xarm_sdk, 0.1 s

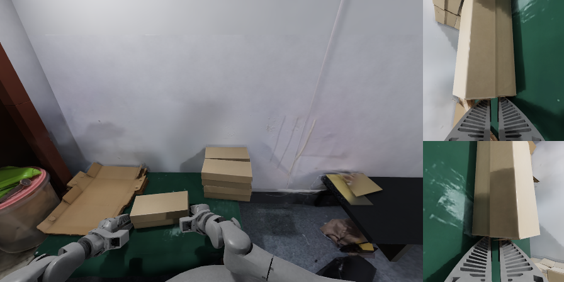R 572 120 24, 69 40 -60, 62 9 78, 14. L 536 382 24, 83 -19 -52, -54 -7 -84, 14. Base. Camera 33 26 714, 87 0 -49, 0 -100 0
right.set_servo_cartesian([572.1, 120.4, 23.7, 127.8, -10.8, 111.7])
right.set_gripper_position(100)
left.set_servo_cartesian([536.5, 382.1, 24.3, -121.7, -9.3, -97.3])
left.set_gripper_position(102)
base.move(0.0, 0.0, 0.0)

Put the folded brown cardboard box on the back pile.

right.set_servo_cartesian([572.2, 122.4, 32.3, 127.8, -10.9, 111.7])
right.set_gripper_position(98)
left.set_servo_cartesian([537.1, 379.4, 32.2, -121.6, -9.1, -97.6])
left.set_gripper_position(100)
base.move(0.0, 0.2, 0.0)
